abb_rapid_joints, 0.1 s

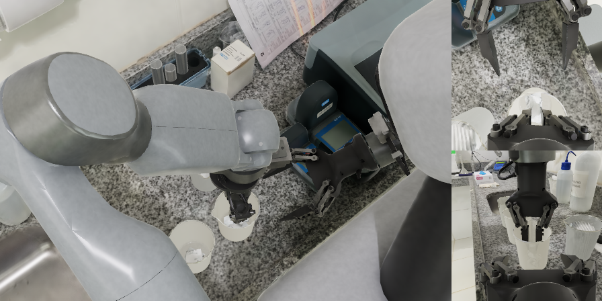R joints 20 -9 -97 132 46 9 -21, 269 -89 85, 31 84 -44, 94 -35 -1, 89. L joints 118 91 -76 -113 -78 38 22, 293 -22 50, 0 0 -100, -90 44 0, 17. Camera -8 238 1016, 38 -30 -87, -62 -79 0
T_ROB_R: MoveAbsJ [20.1,-8.7,-97.4,132.0,45.9,8.6,-21.1], vmax, fine, tool0;
T_ROB_R: g_MoveTo 88.7;
T_ROB_L: MoveAbsJ [117.7,91.4,-76.2,-113.2,-77.5,37.9,22.3], vmax, fine, tool0;
T_ROB_L: g_MoveTo 17.3;

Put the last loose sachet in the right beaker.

T_ROB_R: g_MoveTo 89.4;
T_ROB_L: MoveAbsJ [118.8,91.4,-75.8,-112.8,-77.6,38.2,21.6], vmax, fine, tool0;
T_ROB_L: g_MoveTo 13.9;
